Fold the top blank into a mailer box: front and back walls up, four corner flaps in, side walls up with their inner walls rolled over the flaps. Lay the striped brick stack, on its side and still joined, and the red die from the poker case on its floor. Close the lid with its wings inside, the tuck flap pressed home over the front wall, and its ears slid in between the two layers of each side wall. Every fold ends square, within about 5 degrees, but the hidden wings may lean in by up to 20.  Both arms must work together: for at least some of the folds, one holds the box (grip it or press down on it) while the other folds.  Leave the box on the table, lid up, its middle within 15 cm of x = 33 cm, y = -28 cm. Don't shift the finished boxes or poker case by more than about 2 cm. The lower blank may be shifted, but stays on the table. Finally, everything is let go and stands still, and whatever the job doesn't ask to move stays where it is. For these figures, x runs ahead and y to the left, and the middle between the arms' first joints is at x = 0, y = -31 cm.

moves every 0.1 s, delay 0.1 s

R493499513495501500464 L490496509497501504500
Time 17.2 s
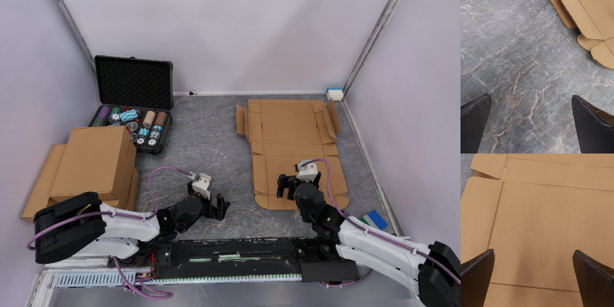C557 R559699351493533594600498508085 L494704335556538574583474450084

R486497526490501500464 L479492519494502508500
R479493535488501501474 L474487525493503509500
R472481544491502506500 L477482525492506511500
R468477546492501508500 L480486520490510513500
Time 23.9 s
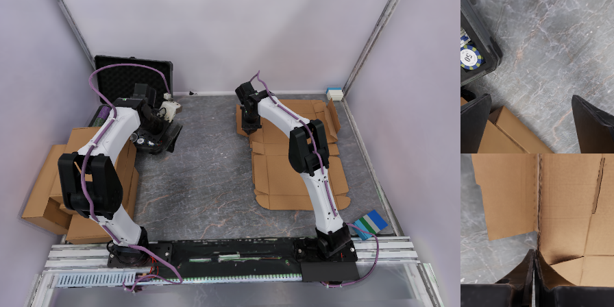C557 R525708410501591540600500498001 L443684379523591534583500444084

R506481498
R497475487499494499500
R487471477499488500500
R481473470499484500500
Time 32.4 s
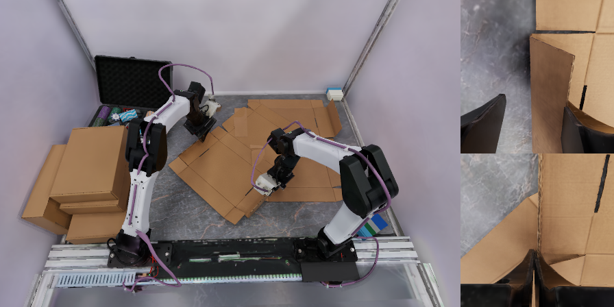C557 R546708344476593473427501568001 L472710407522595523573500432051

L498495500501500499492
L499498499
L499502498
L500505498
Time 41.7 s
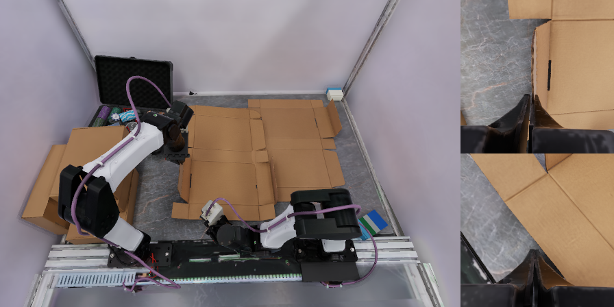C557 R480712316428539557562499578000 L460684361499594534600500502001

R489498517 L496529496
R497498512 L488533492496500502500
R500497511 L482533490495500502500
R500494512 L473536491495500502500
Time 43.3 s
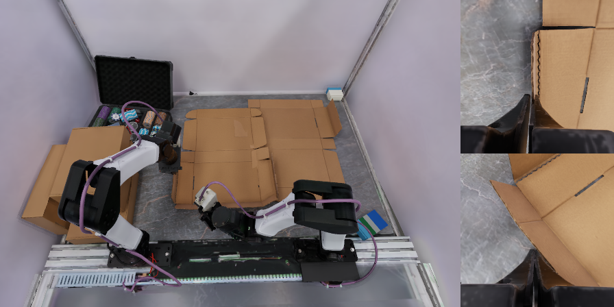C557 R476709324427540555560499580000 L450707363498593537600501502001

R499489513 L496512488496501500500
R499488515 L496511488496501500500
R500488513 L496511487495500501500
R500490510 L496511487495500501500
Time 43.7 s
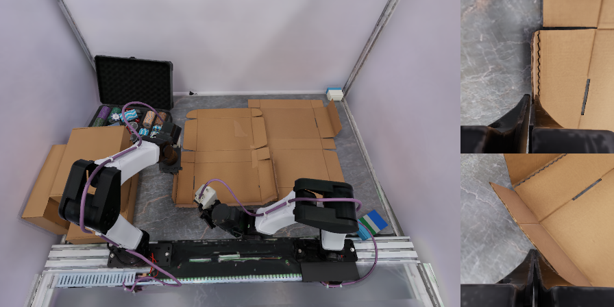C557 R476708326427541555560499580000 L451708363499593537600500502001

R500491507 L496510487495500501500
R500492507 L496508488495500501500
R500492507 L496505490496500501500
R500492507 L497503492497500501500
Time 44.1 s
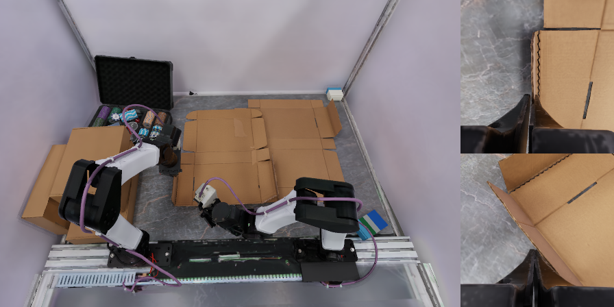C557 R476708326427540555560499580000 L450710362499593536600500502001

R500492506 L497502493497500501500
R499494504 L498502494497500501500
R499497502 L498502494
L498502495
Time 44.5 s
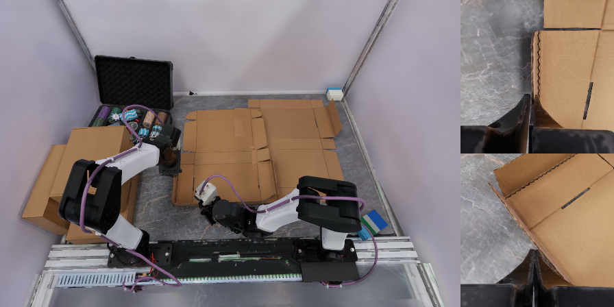C557 R476706328427539556560498580000 L450710361499593536600500502001

L498501495
L498501496
L498501496
L499501497
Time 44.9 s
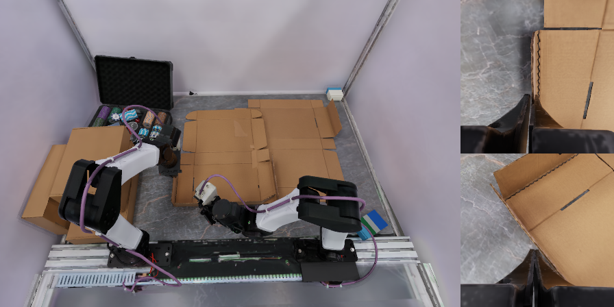C557 R476706328427539556560498580000 L450710361499594535600500502001

L499501498
L499501498
R505500503 L499501498
R509499506 L499501498
R509499506 L499501498
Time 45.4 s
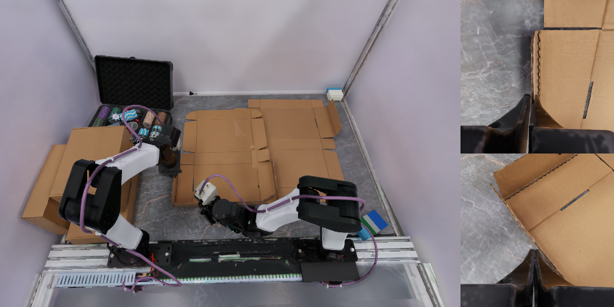C557 R476706328427539556560499580000 L450710361499594535600500502001

R508500503 L499501498
R520504490495504496500 L499501498
R532508479490509493500 L499501498
R534509477489510492500 L499501498
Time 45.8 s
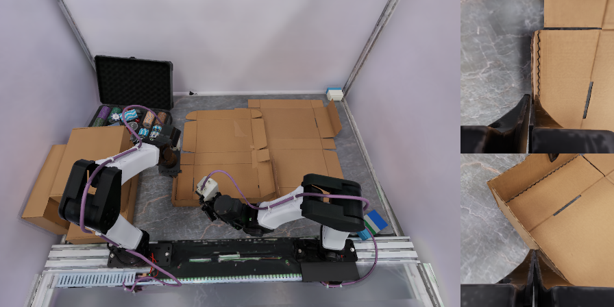C557 R477703330427539557562500579000 L450710361499594535600500502001

R543514480486514490500 L499501498
R552523485484517486500 L499501498
R548527491486515486500 L499501498
R553526493486516486500 L499501498
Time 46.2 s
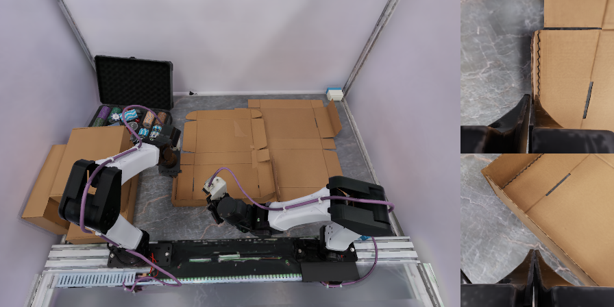C557 R484700327433545559568505573000 L450710361499594535600500502001

R556526496486516486500 L499501498
R555525497487515486500 L499501498
R559524499486516486500 L499501498
R563525500485517485500 L499501498
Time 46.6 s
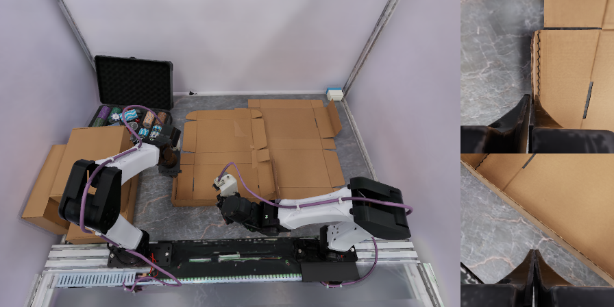C557 R495701326445558560578509563000 L450710361499594535600500502001

R560526498486515485500 L499501498
R562526496484515485500 L499501498
R563526493483515485500 L499501498
R558526492483514485500 L499501498
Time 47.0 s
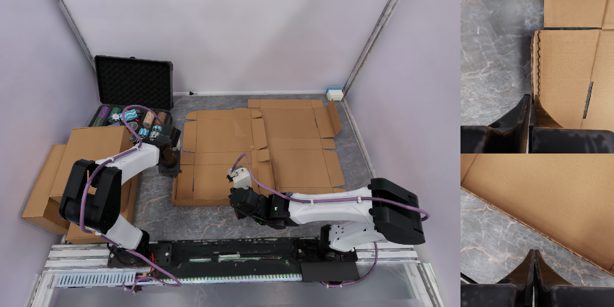C557 R508701329458567561586509549000 L450710361499594535600500502001

R560525491483514485500 L499501498
R561524489482514485500 L499501498
R556522490483513486500 L499501498
R558520489483513486500 L499501498
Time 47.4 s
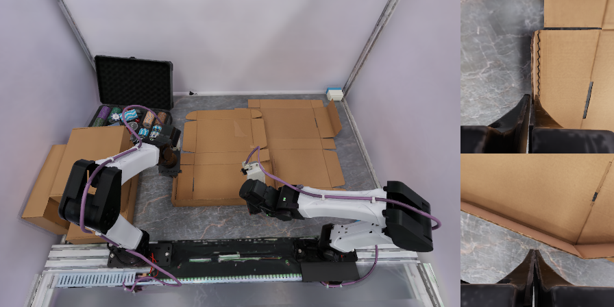C557 R520703330471576557592507538000 L450710361499594535600500502001

R558520488482513486500 L499501498
R554519488483512487500 L499501498
R542517495486508490500 L499501498
R529515501490503492500 L499501498
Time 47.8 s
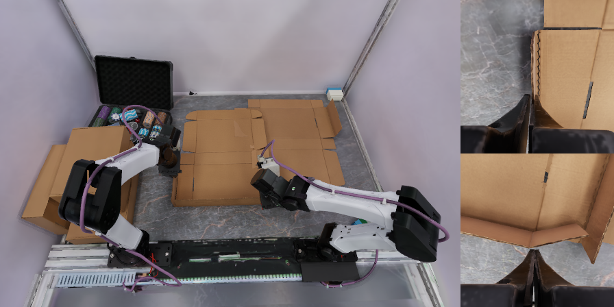C557 R534704332484584551597504523000 L450710361499594535600500502001

R518514507492500493500 L499501498
R511513511494498493500 L499501498
R502512513495497494500 L499501498
R493507517497497496500 L499501498
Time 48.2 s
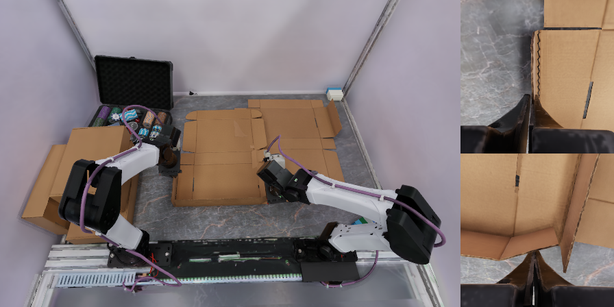C557 R540707336491588546598500518000 L450710361499594535600500502001

R486505516498497498500 L499501498
R482505515498498499500 L499501498
R486506508498498498500 L499501498
R492507503498499498500 L499501498
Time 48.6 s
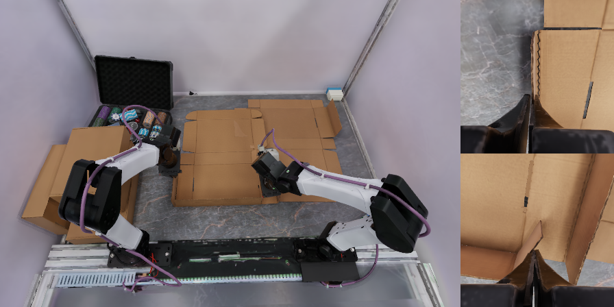C557 R536706342491589545598500519000 L450710361499594535600500502001

R497489499498499498500 L499501498
R500472497498499498500 L499501498
R501465503496499500500 L499501498
R506468506494499503500 L499501498
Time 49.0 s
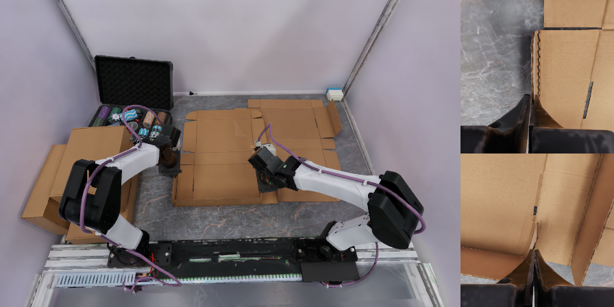C557 R533701345489588547598502519000 L450710361499594535600500502001

R513485515490499506534 L499501498
R515498522487499509534 L499501498
R509505514488497508527 L499501498
R502509518489495509500 L499501498
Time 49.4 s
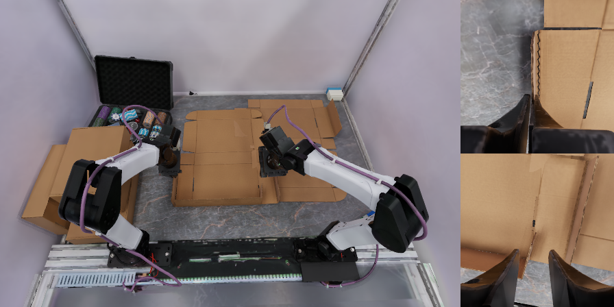C557 R536692354483588545598512514033 L450710361499594535600500502001

R497510521489493511500 L499501498
R496508528490494512500 L499501498
R499506536492496514500 L499501498
R496505536492495515500 L499501498
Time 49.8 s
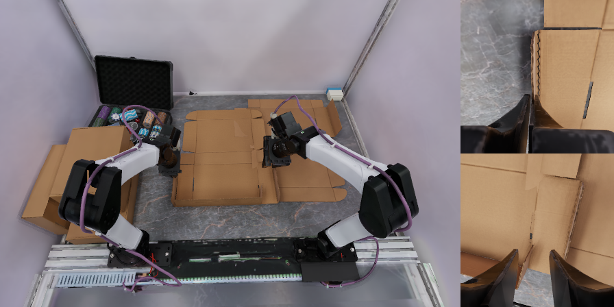C557 R538693361475589538597521513034 L450710361499594535600500502001

R494505533493495515500 L499501498
R494506535492495516500 L499501498
R493507535492495516500 L499501498
R493507533492496516500 L499501498
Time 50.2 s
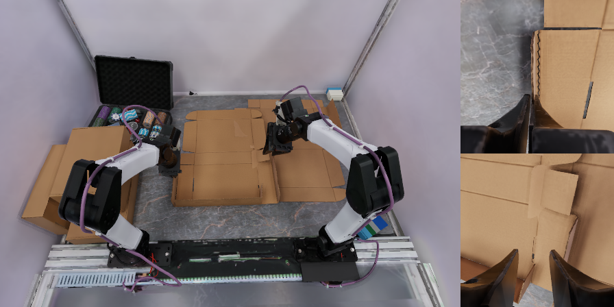C557 R539692374464587534593534511034 L450710361499594535600500502001

R494508533491496516500 L499501498
R494509531490496517500 L499501498
R493508528490496516500 L499501498
R494512527488496518500 L499501498
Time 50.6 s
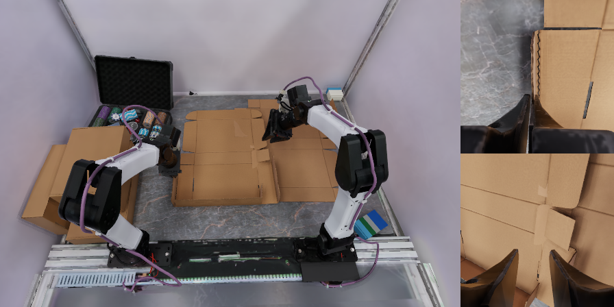C557 R540692392451581532587549509034 L450710361499594535600500502001

R493514525486496521500 L499501498
R493523519485496523500 L499501498
R493531511484497524500 L499501498
R491542496486497519500 L499501498
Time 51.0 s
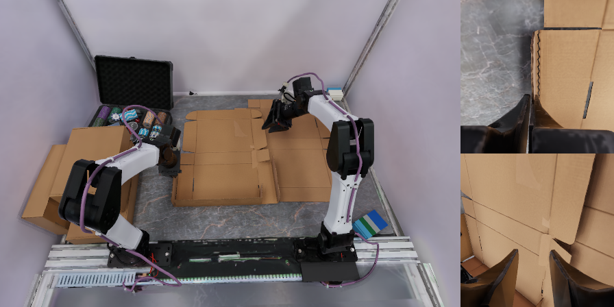C557 R540695404438574527578563506034 L450710361499594535600500502001

R488546492490497514500 L499501498
R487540492494497509500 L499501498
R488541491494497507500 L499501498
R490543490494498505500 L499501498
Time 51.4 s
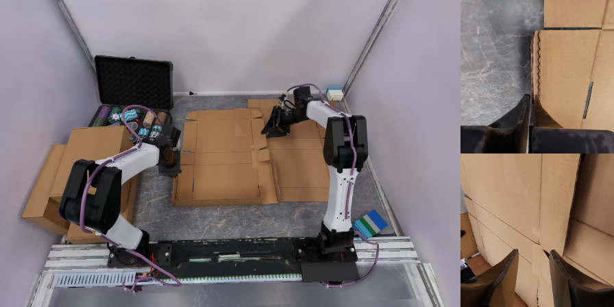C557 R540704405431569523571570503034 L450710361499594535600500502001

R491536489493498505500 L499501498
R492529486493498504500 L499501498
R496508487493498504500 L499501498
R502492487494498504500 L499501498
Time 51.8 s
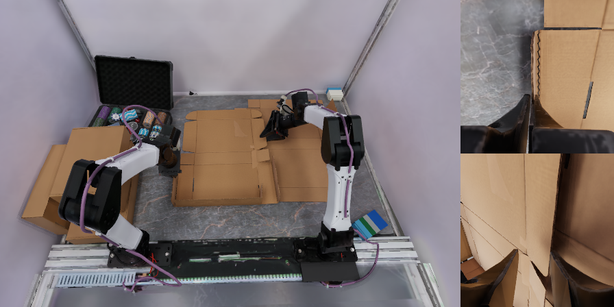C557 R540711406431568523571571504034 L450710361499594535600500502001

R515492479493498504500 L499501498
R527492473494498504500 L499501498
R522493475495498504500 L499501498
R511494464496497504500 L499501498
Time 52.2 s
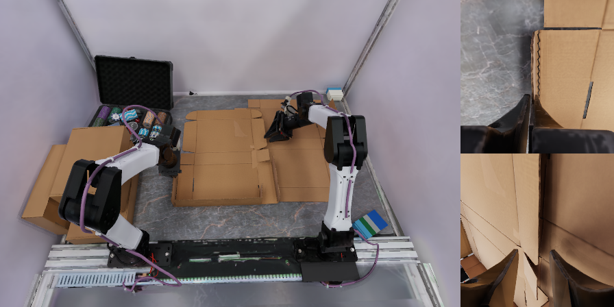C557 R546711405431569522571571501034 L450710361499594535600500502001

R496498458496496504500 L499501498
R489501458495496505500 L499501498
R488499466497496505500 L499501498
R488499473499496505500 L499501498
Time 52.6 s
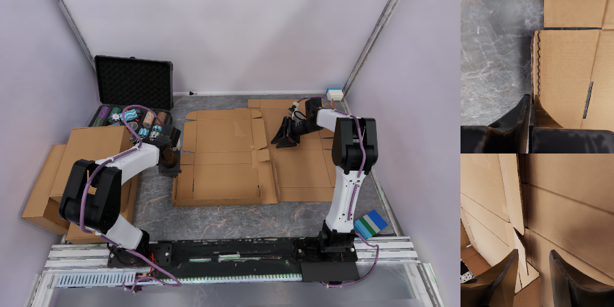C557 R551711396431569521571571498034 L450710361499594535600500502001

R489499473499496504500 L499501498
R489499474499497504500 L499501498
R489498477499497504500 L499501498
R489498481499497504500 L499501498
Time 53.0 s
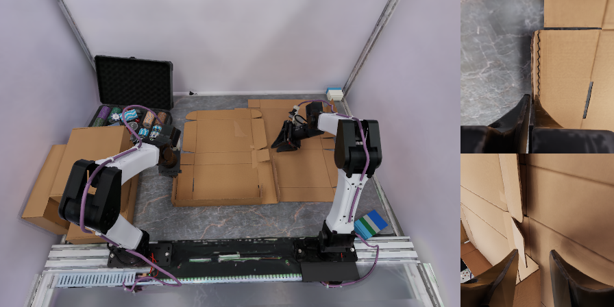C557 R550711392431569521571571499034 L450710361499594535600500502001

R487501485498497504500 L499501498
R485503487498497504500 L499501498
R483505486497497504500 L499501498
R482506485496497504500 L499501498
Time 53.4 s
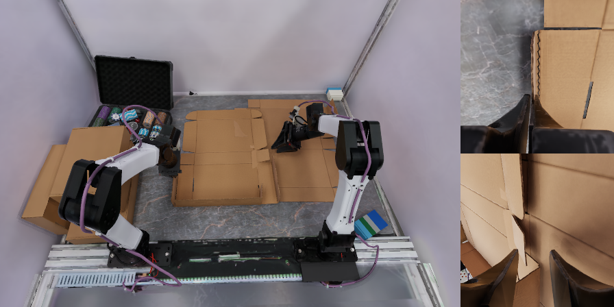C557 R550711391431569522571571501034 L450710361499594535600500502001

R484505485496497504500 L499501498
R486504486495498504500 L499501498
R488503486495498504500 L499501498
R488503485494498504500 L499501498
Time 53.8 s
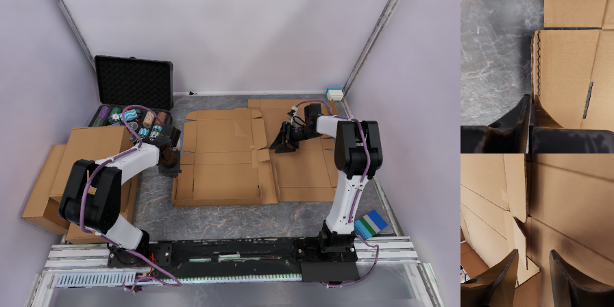C557 R549711391430568523570571503034 L450710361499594535600500502001

R488503485494498504500 L499501498
R488503485494498504500 L499501498
R489503486495498504500 L499501498
R493502489496499503500 L499501498
R497500494497500502500 L499501498
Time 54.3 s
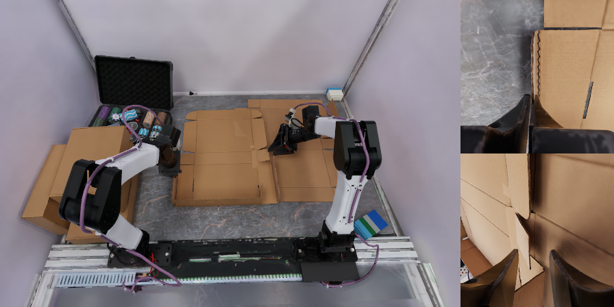C557 R546712388429567519569572501034 L450710361499594535600500502001

L499501498
L499501498
L499501498
L499501498
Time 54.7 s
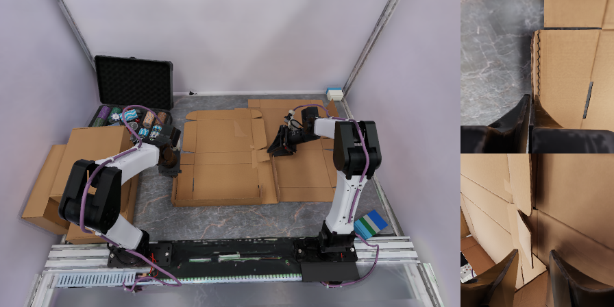C557 R546712387428567518568574500034 L450710361499594535600500502001

R502495511 L499501498
R503490521 L499501498
R503486532 L499501498
R504488537 L499501498
R491500530 L499501498
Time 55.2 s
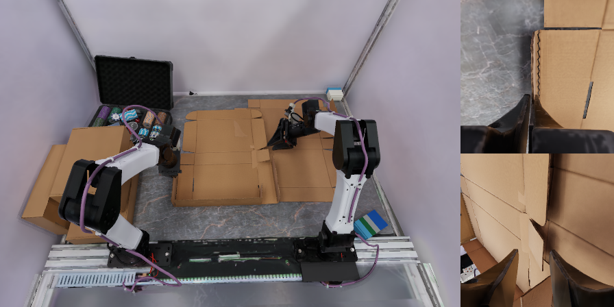C557 R545707394428566520568574503034 L450710361499594535600500502001

R478509524495500500500 L499501498
R474512517495500500500 L499501498
R478519510496500499500 L499501498
R490523507497501498500 L499501498
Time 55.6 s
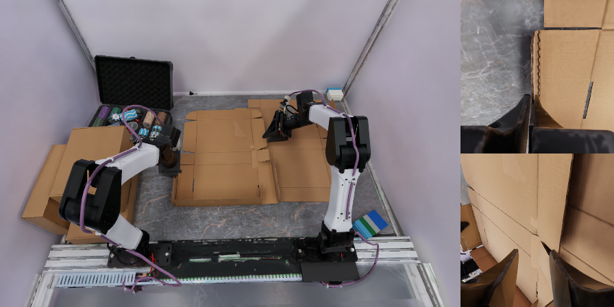C557 R540706401427565518567574502034 L450710361499594535600500502001

R500527508 L499501498
R503532509 L499501498
R504528508 L499501498
R505523507 L499501498
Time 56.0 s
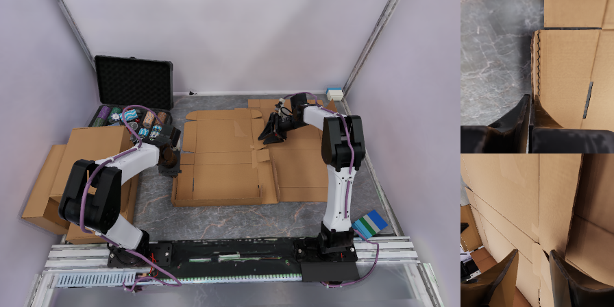C557 R537710401426565517566575501034 L450710361499594535600500502001

R505519505 L499501498
R505517504 L499501498
R510507503 L499501498
R515497503 L499501498
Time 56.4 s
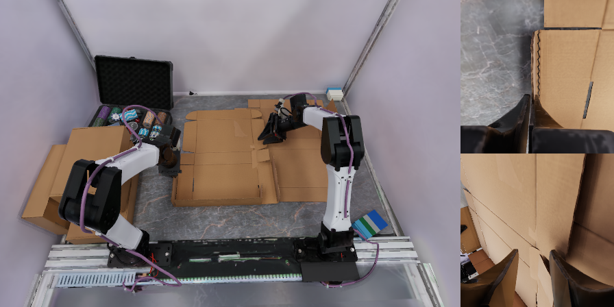C557 R537711402426565517566575501034 L450710361499594535600500502001

R526496495 L499501498
R538495488 L499501498
R533496479 L499501498
R522495470502499498500 L499501498
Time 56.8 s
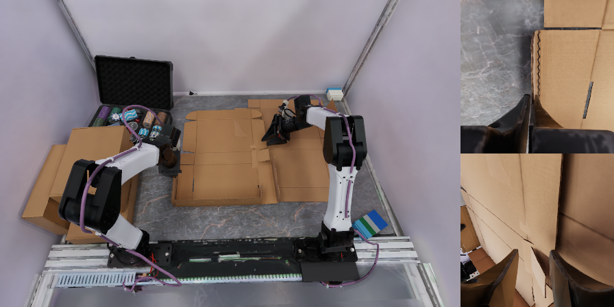C557 R543712400427567517567574497034 L450710361499594535600500502001

R508491474504497499500 L499501498
R501489482506497499500 L499501498
R500491488507497499500 L499501498
R500493488507498500500 L499501498
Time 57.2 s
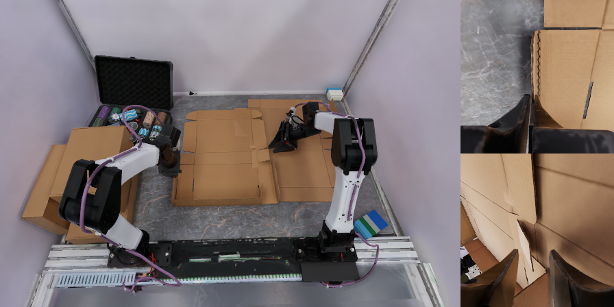C557 R547712392428568516568573494034 L450710361499594535600500502001

R500493490507498500500 L499501498
R500493493507498500500 L499501498
R500492498507498500500 L499501498
R498494502506498500500 L499501498
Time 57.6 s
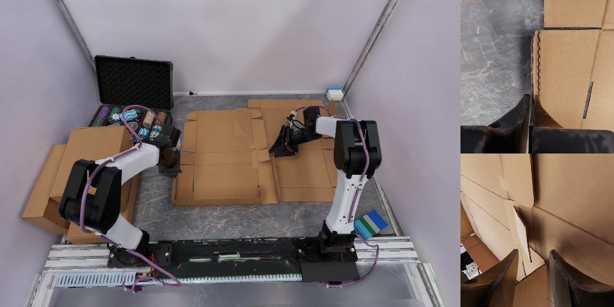C557 R547712386428568516568573494034 L450710361499594535600500502001

R495496503506498500500 L499501498
R493498503506498500500 L499501498
R492499502505498500500 L499501498
R494497502504498500500 L499501498
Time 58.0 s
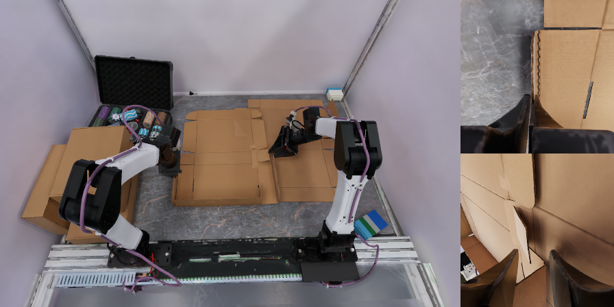C557 R547713386428567517568573497034 L450710361499594535600500502001

R496496503504499500500 L499501498
R498495503503499500500 L499501498
R498495503503499500500 L499501498
R498495502 L499501498
